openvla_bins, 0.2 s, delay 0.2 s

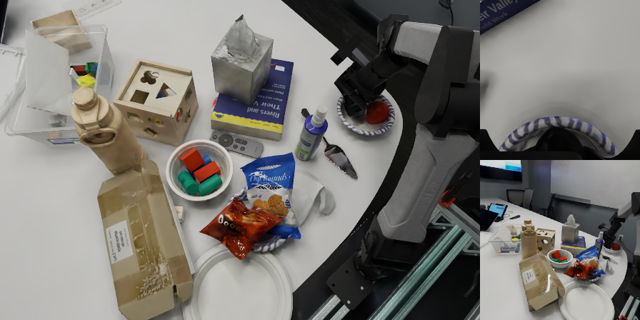R 314 -142 825, -26 24 93, 66 -66 36, 54. Camera 701, 0 -45 -89

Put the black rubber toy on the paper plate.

124 122 107 128 125 125 138
